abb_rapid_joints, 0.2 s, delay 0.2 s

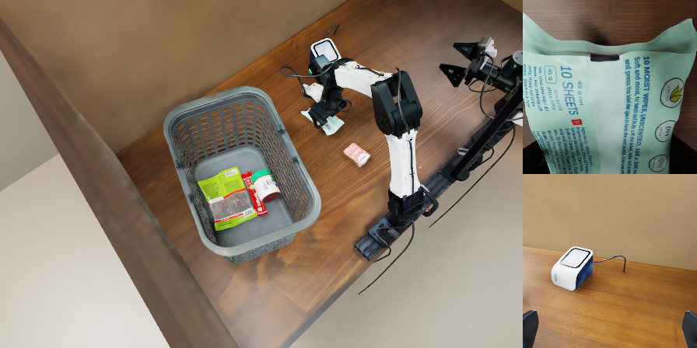R joints 1 0 0 0 -13 -2, 241 -209 202, 97 23 -1, 23 -97 4, 101. L joints -12 121 88 -55 -1 -14, 395 167 43, 4 -1 -100, 2 -100 1, 70. Camera -71 844 1190, 35 -30 -89, -65 -76 0
T_ROB_R: MoveAbsJ [0.9,0.0,0.2,-0.4,-12.9,-2.2], vmax, fine, tool0;
T_ROB_R: g_MoveTo 100.8;
T_ROB_L: MoveAbsJ [-12.3,121.1,88.0,-55.2,-0.7,-14.3], vmax, fine, tool0;
T_ROB_L: g_MoveTo 69.8;

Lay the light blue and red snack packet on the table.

T_ROB_L: MoveAbsJ [-12.2,123.9,86.6,-54.9,-0.8,-14.3], vmax, fine, tool0;
T_ROB_L: g_MoveTo 65.4;
